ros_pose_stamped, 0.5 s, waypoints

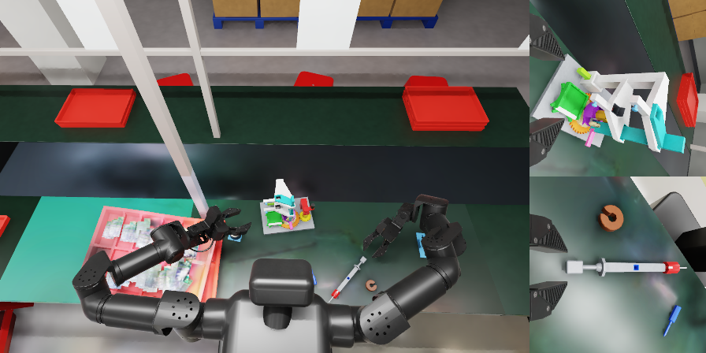R 326 -405 65, -35 31 -88, 68 74 -1, 36. L 422 139 173, 54 -65 -53, -77 -64 -1, 69. Camera -89 12 1319, 53 3 -85, 3 -100 -2
right_pose: {position: {x: 0.3259, y: -0.4048, z: 0.0650}, orientation: {x: -0.353, y: -0.904, z: -0.085, w: 0.227}}
right_gripper: {position: 0.0359}
left_pose: {position: {x: 0.4217, y: 0.1387, z: 0.1733}, orientation: {x: 0.791, y: -0.373, z: 0.440, w: 0.204}}
left_gripper: {position: 0.0692}

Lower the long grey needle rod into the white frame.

right_pose: {position: {x: 0.3066, y: -0.3873, z: 0.0335}, orientation: {x: -0.354, y: -0.903, z: -0.087, w: 0.227}}
left_pose: {position: {x: 0.4216, y: 0.1385, z: 0.1733}, orientation: {x: 0.791, y: -0.372, z: 0.440, w: 0.204}}
left_gripper: {position: 0.0694}
